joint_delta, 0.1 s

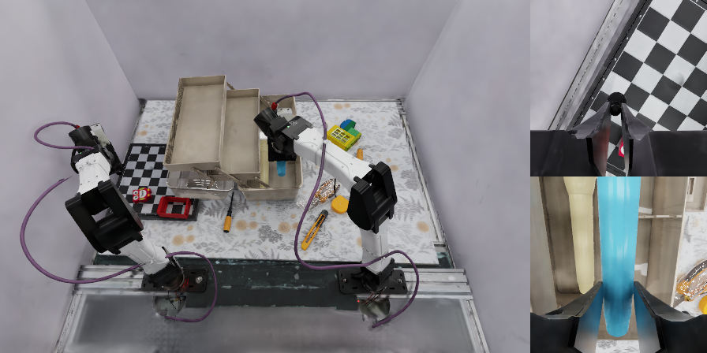R joints 42 113 105 -57 20 36, 360 -28 154, 54 1 -84, 3 -100 1, 31. L joints 34 94 69 -26 2 5, 340 534 117, 55 32 -77, 49 -87 -1, 12. Camera -190 -3 947, 52 3 -86, 1 -100 -2

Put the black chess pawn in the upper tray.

R497499435577496494469 L468460535415487476488
